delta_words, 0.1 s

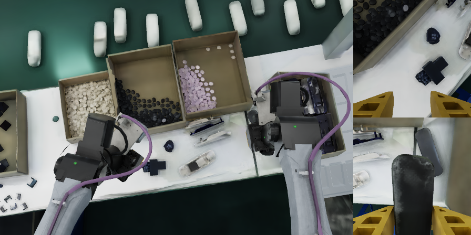R 202 963 190, -5 98 18, 98 1 19, 31. L -111 1003 156, 37 89 26, 80 -16 -58, 30. Camera 1107, 0 97 24, 100 0 0

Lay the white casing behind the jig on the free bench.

R right 30 up 7 away 7 tipnear 2 cw 10 tipright 1 close 11 L right 34 down 10 away 7 cw 4 tipleft 6
